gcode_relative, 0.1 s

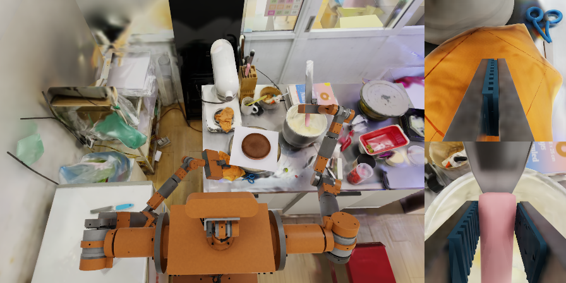R 684 -513 277, 59 -4 -81, -6 -100 0, 25. L 453 -80 52, 13 -76 -64, -99 -17 0, 0. Camera -93 27 1368, 48 -2 -88, -2 -100 1

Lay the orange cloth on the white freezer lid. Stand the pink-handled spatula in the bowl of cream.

T1 G91 G1 X0.0 Y0.0 Z0.0 A0.0 B0.0 C0.0 S12.5
T2 G91 G1 X0.1 Y-0.3 Z2.2 A0.0 B0.0 C0.0 S0.1
